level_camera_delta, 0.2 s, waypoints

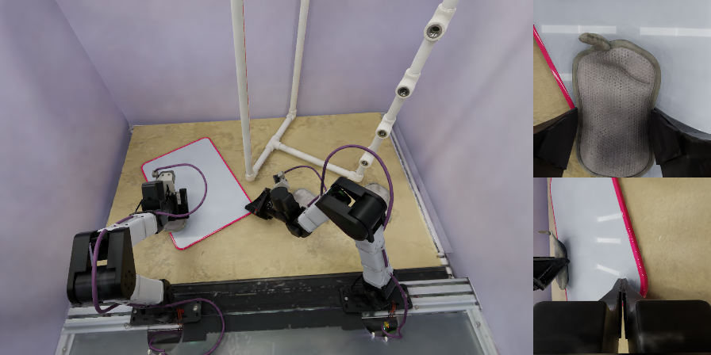R -76 895 481, -65 43 62, 61 78 10, 0. L -338 891 463, -8 74 67, 99 0 11, 77. Camera 915, -1 83 56, 100 2 0

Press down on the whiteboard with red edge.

R512526490494500491500 L496511483494499501459
